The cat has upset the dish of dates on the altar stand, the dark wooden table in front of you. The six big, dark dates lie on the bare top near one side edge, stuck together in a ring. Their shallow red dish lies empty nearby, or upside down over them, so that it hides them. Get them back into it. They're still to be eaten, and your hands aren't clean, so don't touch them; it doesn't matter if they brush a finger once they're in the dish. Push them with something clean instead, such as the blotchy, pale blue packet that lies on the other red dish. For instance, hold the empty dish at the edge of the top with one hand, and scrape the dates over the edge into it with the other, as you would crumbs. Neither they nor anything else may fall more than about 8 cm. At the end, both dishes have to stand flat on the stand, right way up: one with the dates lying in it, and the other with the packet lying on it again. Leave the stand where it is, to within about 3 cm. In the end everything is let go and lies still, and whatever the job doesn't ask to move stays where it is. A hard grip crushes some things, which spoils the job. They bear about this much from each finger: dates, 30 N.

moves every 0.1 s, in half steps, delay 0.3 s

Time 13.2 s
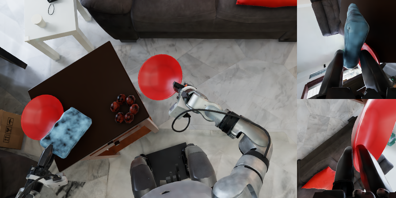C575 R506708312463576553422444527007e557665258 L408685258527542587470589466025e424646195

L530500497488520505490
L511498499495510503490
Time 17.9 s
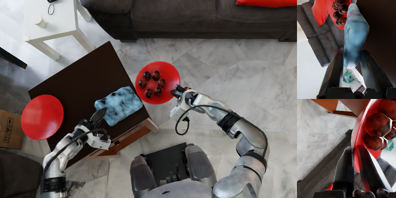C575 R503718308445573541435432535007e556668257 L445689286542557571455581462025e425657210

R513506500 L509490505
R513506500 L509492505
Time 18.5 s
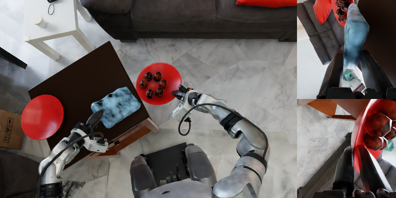C575 R504718307442572539438430537007e556668257 L445686285542556572455581463025e424656208

R504504499 L504496501
hold
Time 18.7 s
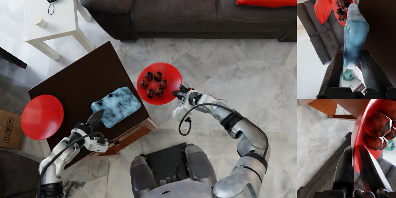C575 R505719307443572539438431538007e556668256 L445686285542555572455582463025e424656208

hold
hold
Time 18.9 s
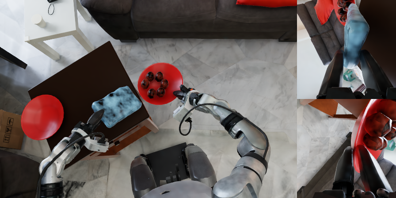C575 R505719308444572539438431538007e556668256 L446686285543555572455582464025e424656208

hold
R500496500 L485500495503494499490
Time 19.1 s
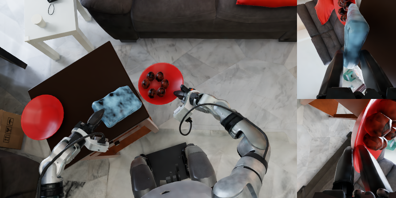C575 R506719308444573540438431538007e557668256 L446685285542555572455582464025e424656208

R502494501 L471500491505490497490
R501484503499498508494 L442500479514476494490
R501476504500496515494 L416496473523466495490
R498466506497492528494 L386498463530454493490
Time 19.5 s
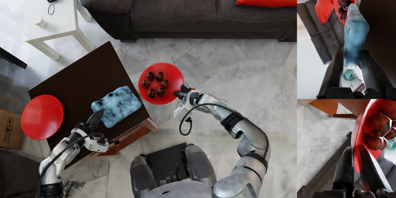C575 R506719308444573539438431538007e557667256 L444686284541554573457583463025e424656206

R498458508497490537494 L373488465538448493490
R494452506494490544494 L365494463540442492490
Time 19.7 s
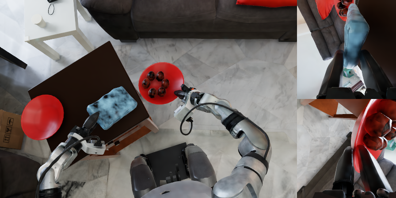C575 R506717308441571539440430538007e557667256 L437688281535550579463585462025e424655201

R492452506494490546494 L360496463542438495490
R484462499495490534494 L369506462540440492490
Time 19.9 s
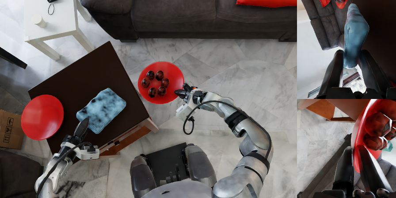C575 R506715308434566536446425537007e558666257 L427688277524541588472590465025e425655195

R473470491496490524494 L373518457538440491490
R447482475500490506494 L383532458534440492490
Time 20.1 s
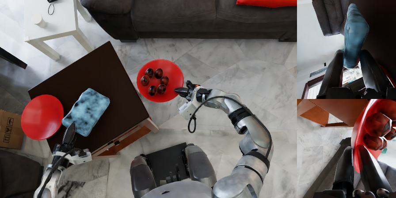C575 R506711309425557533455419537007e557665259 L415688274508529595481594473025e427658191

R426486468504490495494 L391540459530442491490
R402486458507490483494 L412542465523450493490
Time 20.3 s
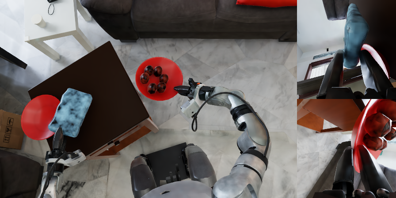C575 R504709308420552530459417537007e556664260 L404688272490517598489598482025e430662190

R383484452511488478494 L431548467515460492490
R378488448512488475494 L459550476502474494490
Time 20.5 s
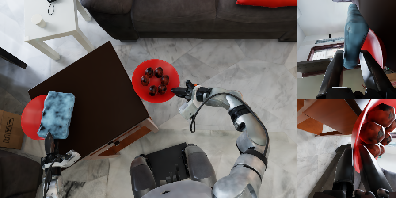C575 R499709306421554528457417536007e556666259 L394691269472507596495600492025e432667192

R383494446512486470494 L478548483495486496490
R401496455511490472494 L495542490488496498490
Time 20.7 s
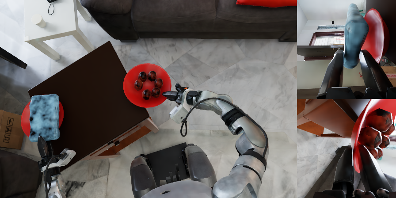C575 R492707303422556527453418533007e555667258 L388693267462502592498600497025e433669195

R414500460512490476494 L502538494485502500490
R443512473510494482494 L507528498487504500490
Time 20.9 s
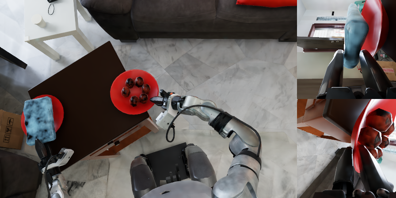C575 R479707297426563525443422528007e548670259 L384697265453502588500600498025e434672198

R460518481508494488494 L509524499490504499490
R481522494505498491494 L509516499494504500490
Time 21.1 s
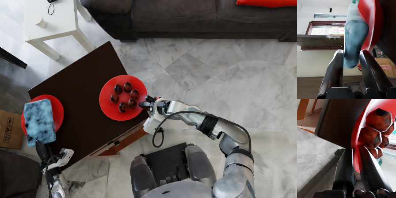C575 R471706293430567524438426525007e543671260 L383700264452504587501600496025e434672199

R492520499504498495494 L508510501494504500490
R494512498 L508508501496504501490
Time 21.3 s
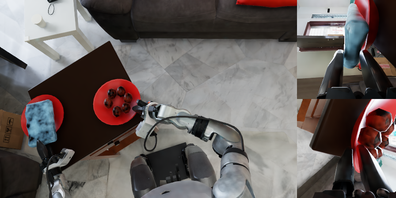C575 R467707291431569524435427523007e540672260 L383701264452506587501600494025e434672199

R492506498 L508506501
R491502495 L507506498
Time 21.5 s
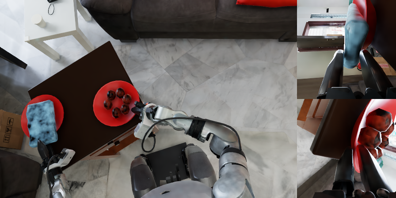C575 R467710291434571525433430523007e538672260 L383702264452507587502600493025e434672199

R491502495 L505506497
R493500496 L503504499
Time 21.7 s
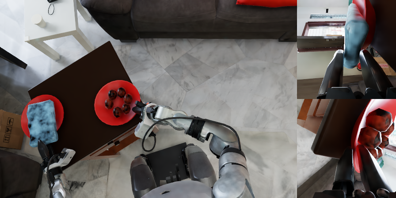C575 R467711292434570525433429523007e538672260 L383702265452507587502600493025e434672199

R494500494
R494500494
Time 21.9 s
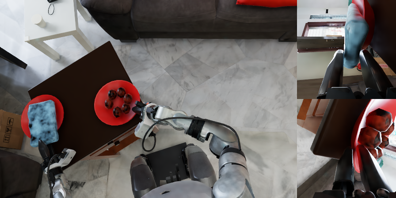C575 R467711292433570526434429523007e538672260 L384703264453508588502600492025e434672199

R492500493
R493500496
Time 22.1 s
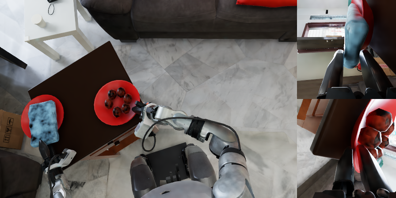C575 R467711292433570526434429523007e538672260 L384703264453508588501600492025e434672199

R497500497
hold
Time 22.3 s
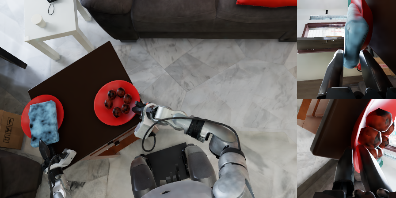C575 R466711291433570525433429522007e537672260 L384703264453508588501600491025e434672199

hold
R500500500500500500514 L500498500500500500522
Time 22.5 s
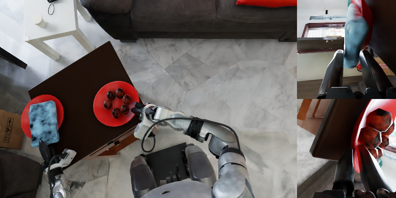C575 R466711291433570525433429521007e537672260 L384703264453508588501600491025e434672199

R500500500500500500512 L500498500500500500522
R500500500500500500509 L500500500500500500518
R503504499 L499504497
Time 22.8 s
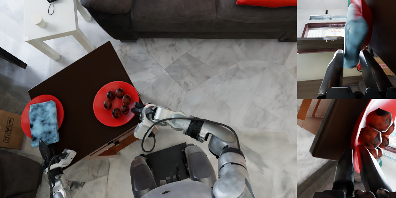C575 R466711291433570525433429521009e537672260 L384703264453508588501600491027e434672199

R504504499 L499504497
R504504499 L501504498
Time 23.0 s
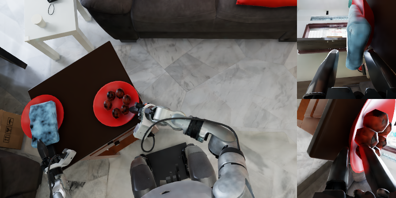C575 R465710291432569525434428520018e537672260 L384702265454507588501600492044e434672199

R504504499 L501504498
R507500498 L501504496
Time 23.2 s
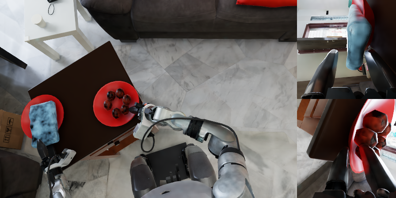C575 R465710291432569525434428520018e537672260 L384702265454507588501600492045e434672199

R509496497 L504502493
R519482493500502500514 L513500479
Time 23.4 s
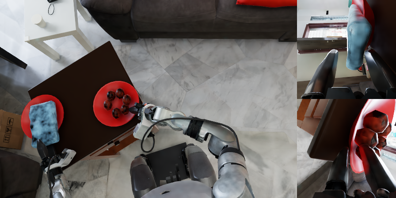C575 R465710291433570525433428520018e537672260 L384702265453508588501600492045e434672199

R528472490500502500514 L519496468
R538458487499500502511 L526488458
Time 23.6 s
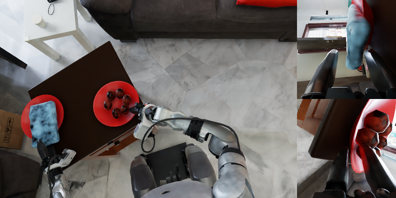C575 R466710290433570525433428520018e538672260 L384703264453508588501600491045e434672198

R539452483 L528484452
R531458483 L523482461
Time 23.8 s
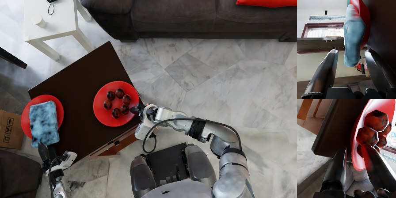C575 R469708290434570526433429520031e541672259 L386704260453510588502599490045e435672195

R519466485 L514480475
R511482493 L506484489
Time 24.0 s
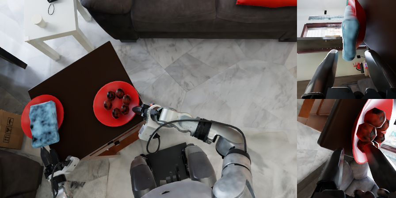C575 R472706289434570526432429520034e543672259 L388704257453510588502599490045e436671191

R505492497 L501490496
L498494499
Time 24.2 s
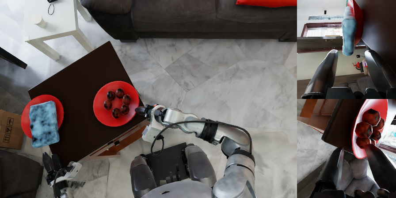C575 R475701288433570525433428519035e547671258 L390703253453509588502600491045e438670186

L499498497
hold
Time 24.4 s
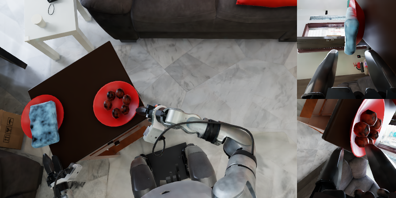C575 R475700288433569525433428519035e548671258 L391702253453508588502600491045e438670185

hold
hold
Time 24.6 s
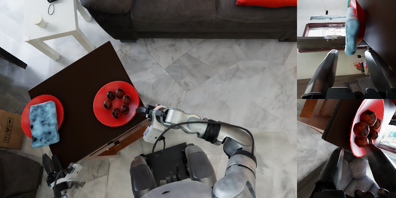C575 R475700288433569525433428519035e548671258 L391702253453508588501600491045e438670185

hold
hold
hold
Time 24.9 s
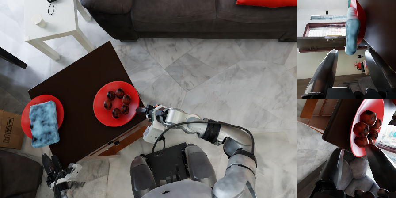C575 R475700287433569525433428520035e548671258 L391702252453508588501600492045e438670185

hold
hold
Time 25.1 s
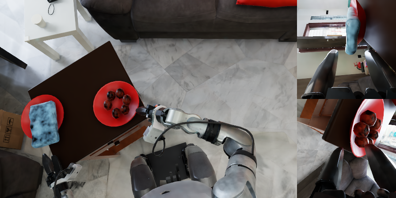C575 R475700287433569525433428520035e548671258 L391702252453508588501600492045e438670185

hold
hold
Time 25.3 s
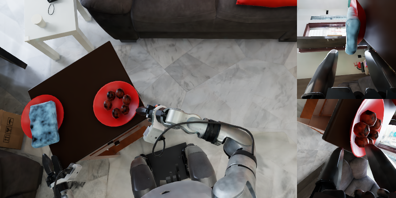C575 R475700287433570525433428520035e548671258 L391702252453508588501600492045e438670185

hold
hold
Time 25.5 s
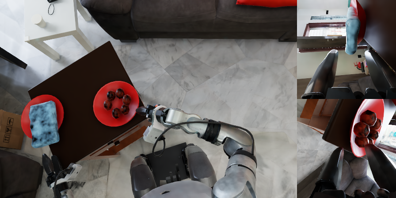C575 R475700287433570525433428520035e548671258 L391702252453508588501600492045e438670185

hold
hold
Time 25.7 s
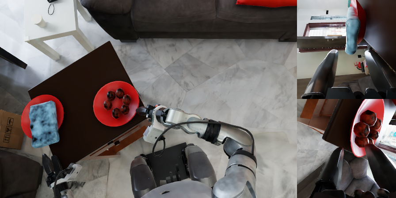C575 R475700287433570525433428520035e548671258 L391702252453508588501600492045e438670185

hold
hold
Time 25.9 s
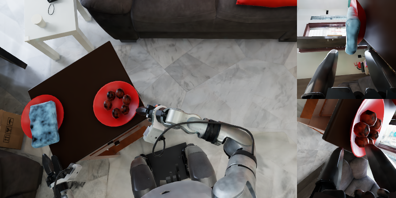C575 R475700287433570525433428520035e548671258 L391702252453508588501600492045e438670185

done
